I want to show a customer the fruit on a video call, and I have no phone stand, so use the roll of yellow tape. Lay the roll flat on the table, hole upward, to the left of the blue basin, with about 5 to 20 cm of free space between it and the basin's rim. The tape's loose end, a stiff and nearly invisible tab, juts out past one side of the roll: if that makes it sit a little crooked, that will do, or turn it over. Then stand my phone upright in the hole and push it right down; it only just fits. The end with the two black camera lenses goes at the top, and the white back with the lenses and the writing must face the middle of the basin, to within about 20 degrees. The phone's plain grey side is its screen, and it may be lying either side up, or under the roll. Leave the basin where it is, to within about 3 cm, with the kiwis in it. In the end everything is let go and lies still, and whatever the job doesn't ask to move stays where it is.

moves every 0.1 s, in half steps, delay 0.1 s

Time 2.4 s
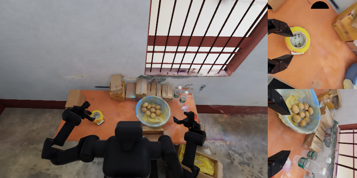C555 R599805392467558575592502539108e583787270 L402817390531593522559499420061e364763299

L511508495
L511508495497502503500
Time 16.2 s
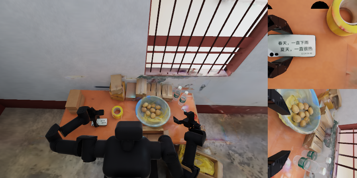C555 R599805392467558575592502539108e583787270 L409846387510600500505500400073e364754319

L504512493499494499490
L504512493500494500490
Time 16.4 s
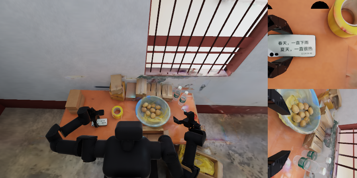C555 R599805392467558575592502539108e583787270 L410847387510600501507500400073e364755319

L502514496500492500490
L504508496
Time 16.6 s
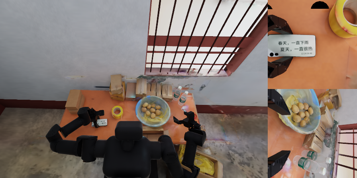C555 R599805392467558575592502539108e583787270 L410849386510600501510500400073e364755319

hold
Le502508493
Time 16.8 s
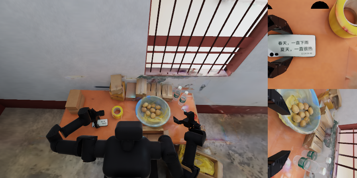C555 R599805392467558575592502539108e583787270 L410849386510599501511500401073e364756318

Le502508493
hold
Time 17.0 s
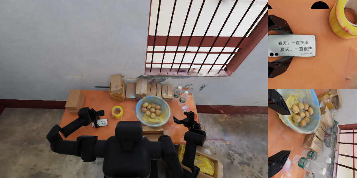C555 R599805392467558575592502539108e583787270 L410849386510600501511500401073e364757318

hold
hold
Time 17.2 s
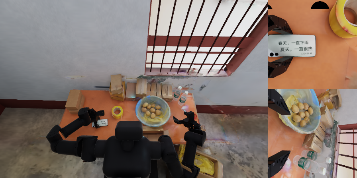C555 R599805392467558575592502539108e583787270 L410849386510599501511500401073e364757318

hold
L499500501500500500523
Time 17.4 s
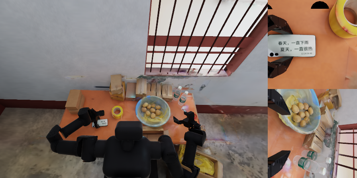C555 R599805392467558575592502539108e583787270 L410849386510599501511500401073e364757318

L500500500500500500523
L500502500500500500520
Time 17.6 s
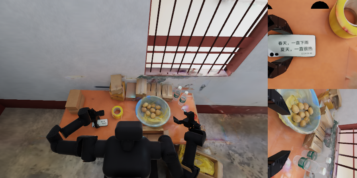C555 R599805392467558575592502539108e583787270 L410849386510599501511500401079e364757318

L501502499500500500510
hold
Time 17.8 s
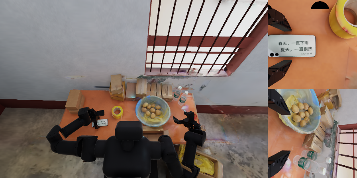C555 R599805392467558575592502539108e583787270 L410849386510599501511500401093e364757318

hold
hold
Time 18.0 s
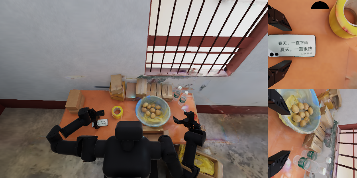C555 R599805392467558575592502539108e583787270 L410849386510599501511500401095e364757318

hold
L499488501502500484500
L497476500505500468500
L480476505505498465500
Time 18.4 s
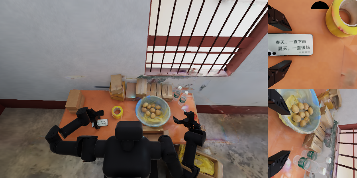C555 R599805392467558575592502539108e583787270 L412848386519598502510500401095e363754316

L482484501504498466500
L486492500505498465500
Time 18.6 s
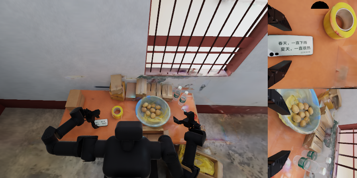C555 R599805392467558575592502539108e583787270 L411845386533594503510500401095e361749313

L484494498505498465500
L483498497502498465500
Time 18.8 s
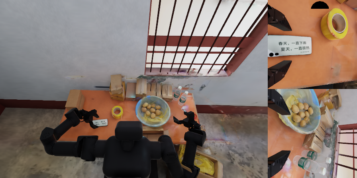C555 R599805392467558575592502539108e583787270 L411843386546589505510501401095e360748312

L483500500502498465500
L487502501504498463500
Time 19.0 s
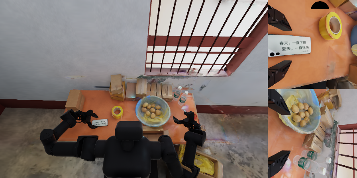C555 R599805392467558575592502539108e583787270 L411843386557582506510500401095e360749312

L489502500504498463500
L487502501504498463500
